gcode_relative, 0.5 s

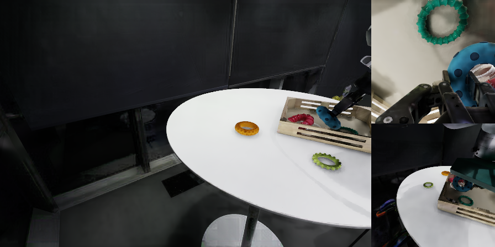R 528 -189 59, 41 22 -88, -13 97 18, 28. Camera 284 561 360, 77 -43 -47, -51 -86 -4

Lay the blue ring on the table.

G91 G1 X18.1 Y61.6 Z66.3 A-5.3 B9.5 C-0.6 S0.0
